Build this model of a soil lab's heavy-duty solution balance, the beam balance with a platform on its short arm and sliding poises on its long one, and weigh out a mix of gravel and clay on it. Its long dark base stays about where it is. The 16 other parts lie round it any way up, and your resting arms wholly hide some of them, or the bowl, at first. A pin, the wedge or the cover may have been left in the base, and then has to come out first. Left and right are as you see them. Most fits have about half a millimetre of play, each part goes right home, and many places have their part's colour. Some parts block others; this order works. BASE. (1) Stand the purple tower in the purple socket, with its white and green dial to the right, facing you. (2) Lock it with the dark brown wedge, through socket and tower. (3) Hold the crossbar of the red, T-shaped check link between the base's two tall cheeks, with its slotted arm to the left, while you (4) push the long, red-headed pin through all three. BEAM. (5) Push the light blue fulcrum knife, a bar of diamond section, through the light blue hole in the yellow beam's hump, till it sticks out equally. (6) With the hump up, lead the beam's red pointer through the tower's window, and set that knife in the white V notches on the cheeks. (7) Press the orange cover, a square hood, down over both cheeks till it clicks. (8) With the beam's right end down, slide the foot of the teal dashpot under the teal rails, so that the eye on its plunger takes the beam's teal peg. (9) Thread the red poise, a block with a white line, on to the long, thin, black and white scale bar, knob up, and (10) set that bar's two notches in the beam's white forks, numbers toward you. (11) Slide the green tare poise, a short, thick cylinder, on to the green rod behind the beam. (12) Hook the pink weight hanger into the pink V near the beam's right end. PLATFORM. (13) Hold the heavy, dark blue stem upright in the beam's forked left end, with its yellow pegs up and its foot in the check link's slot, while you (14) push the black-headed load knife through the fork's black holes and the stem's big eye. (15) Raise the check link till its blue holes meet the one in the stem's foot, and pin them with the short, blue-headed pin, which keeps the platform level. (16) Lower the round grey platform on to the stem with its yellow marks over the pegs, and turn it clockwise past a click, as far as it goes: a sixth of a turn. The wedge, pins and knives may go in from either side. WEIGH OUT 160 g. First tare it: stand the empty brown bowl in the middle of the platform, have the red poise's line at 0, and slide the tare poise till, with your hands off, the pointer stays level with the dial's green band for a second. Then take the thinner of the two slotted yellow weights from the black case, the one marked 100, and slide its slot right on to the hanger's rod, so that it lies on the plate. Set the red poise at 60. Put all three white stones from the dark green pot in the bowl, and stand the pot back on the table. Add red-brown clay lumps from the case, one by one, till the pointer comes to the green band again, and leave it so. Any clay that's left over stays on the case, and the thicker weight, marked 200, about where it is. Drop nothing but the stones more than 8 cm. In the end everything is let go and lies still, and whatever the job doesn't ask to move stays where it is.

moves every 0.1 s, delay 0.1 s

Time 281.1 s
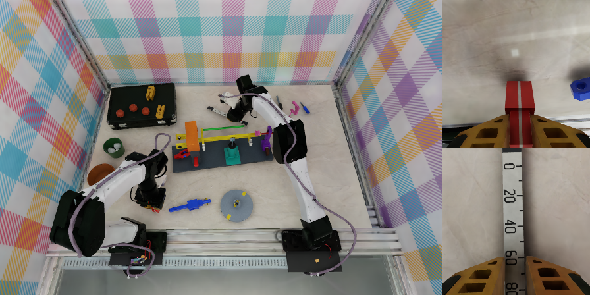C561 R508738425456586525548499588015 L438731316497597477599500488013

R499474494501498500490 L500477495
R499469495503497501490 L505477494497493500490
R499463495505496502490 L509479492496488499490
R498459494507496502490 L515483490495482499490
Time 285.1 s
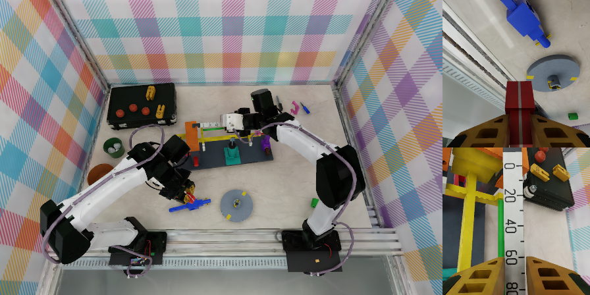C561 R501696384421553531493442581015 L474703317538591485546496589014

R483449467530479512490
R484451465531478512490
R485453464531478513490
R485463463532478513490
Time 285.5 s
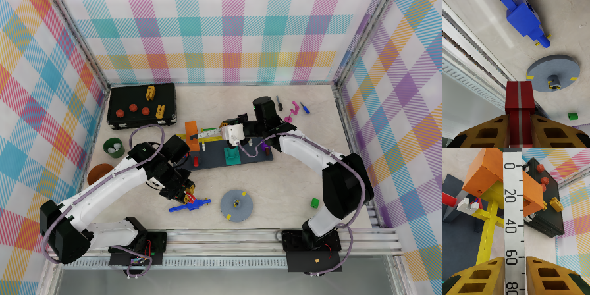C561 R498693375413543525484428568015 L474703317538591485546496589014

R485472462532478513490
R485484464531479512490
R486490467531480513490
R488484475528483512490
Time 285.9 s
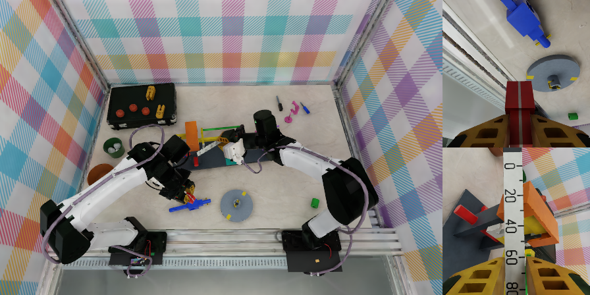C561 R495697364407534515478416550015 L474703317538591485546496589014

R488487477527484512490
R487490480526484512490
R488499479523485510490
R489495485518488508490
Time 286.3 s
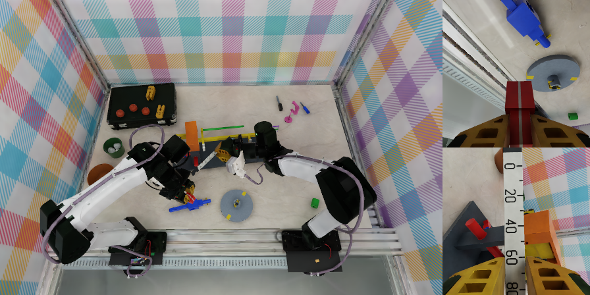C561 R493702356404525507478408532015 L474703317538591485546496589014

R490489487518490509490
R490486489517491509490
R492491488516491508490
R492493489514491506490
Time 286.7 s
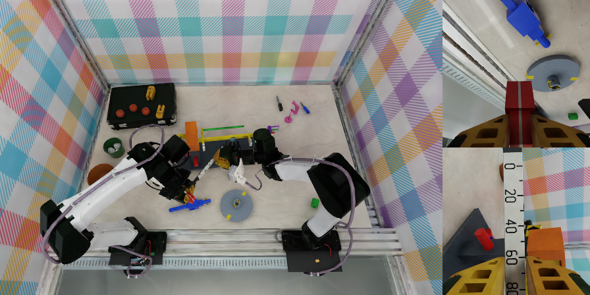C561 R492706352402521502480404522015 L474703317538591485546496589014

R493491491513492506490
R493489492512493506490
R493491492511493506490
R493492492510494505490
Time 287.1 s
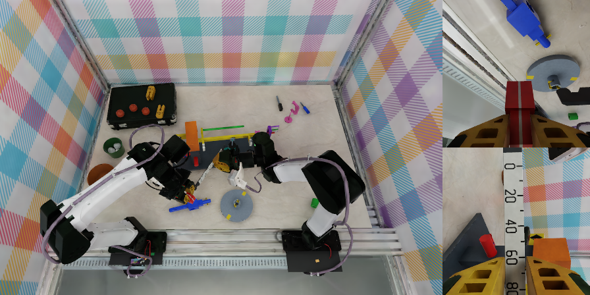C561 R491708350402519499481403515015 L474703317538591485546496589014

R493492492510494505490
R494490494509495505490
R494488496508495504490
R495486497507496504490
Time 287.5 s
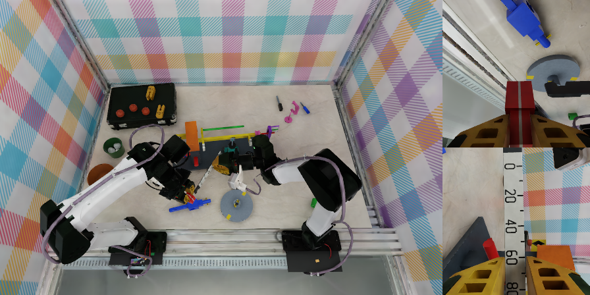C561 R491710348402518497482402511015 L474703317538591485546496589014

R495486498506496504490
R495486498506497504490
R495486498505497504490
R495488499505497503490
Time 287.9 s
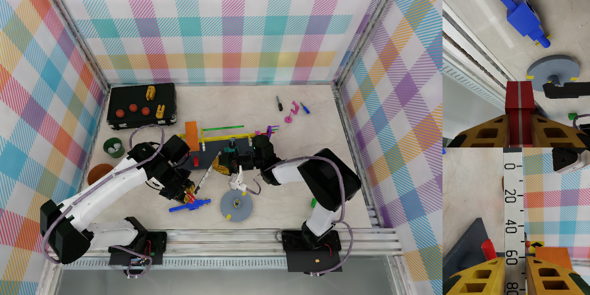C561 R491709348402517496483402509015 L474703317538591485546496589014

R496490500504498502490
R497491502503499502490
R498491503
R498492503
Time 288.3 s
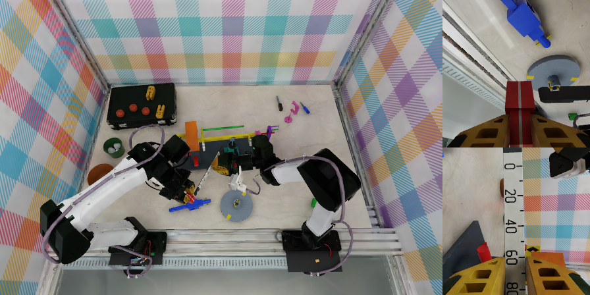C561 R490708347401516494484402506015 L474703317538591485546496589014

R499495502
R500496501
R500498501
R500498501
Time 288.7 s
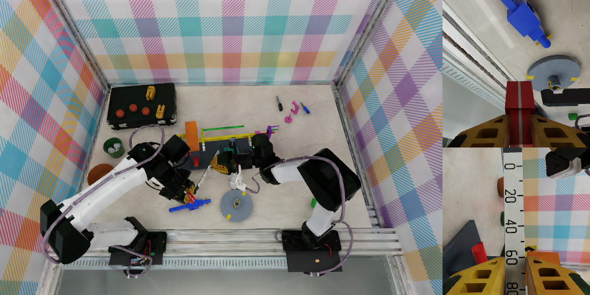C561 R489707348401515494485401505015 L474703317538591485546496589014

R500498501
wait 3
L501500502
L502501503499499501490
L504501505
L505501507
L504498507
L504496506
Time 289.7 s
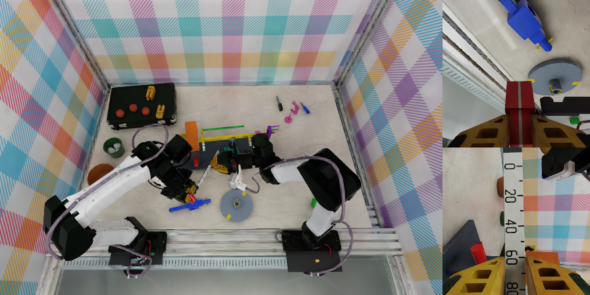C561 R489707348401515494485401505015 L474705318536592483546498589014

L503495505
L502494504
L502494504
L502494504
L502494504
L502495503
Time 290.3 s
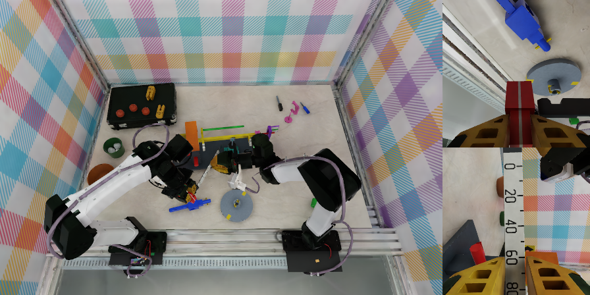C561 R489707348401515494485401505015 L475704318536592484546498589014

L501497502
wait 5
L499499500
L499499500500499501490
L499499499
